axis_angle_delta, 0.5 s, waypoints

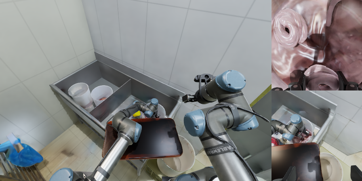R 372 -368 777, 45 -1 -89, -1 -100 1, 88. L 694 -232 63, -2 -5 -100, 41 91 -5, 52. Camera -84 -68 1323, 69 4 -72, 5 -100 0

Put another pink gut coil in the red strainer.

left position: -2.3 2.6 16.0; rotation: 0.16 0.69 0.71 5.4; gripper: 1.2
